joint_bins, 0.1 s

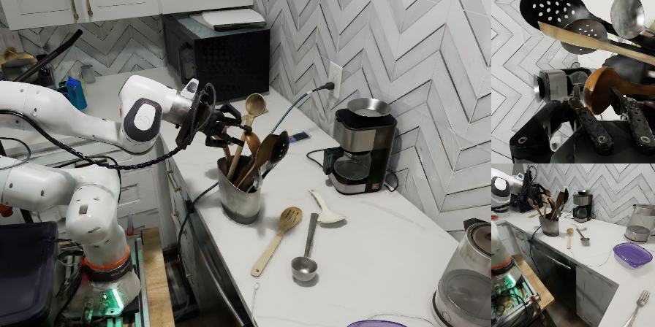R joints -8 -67 27 -173 -18 168 -43, 413 82 271, 86 -23 -46, -45 8 -89, 41. Camera 161 -874 835, 21 80 -55, 96 -26 -1

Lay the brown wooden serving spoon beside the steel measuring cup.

129 128 126 129 122 127 132 128
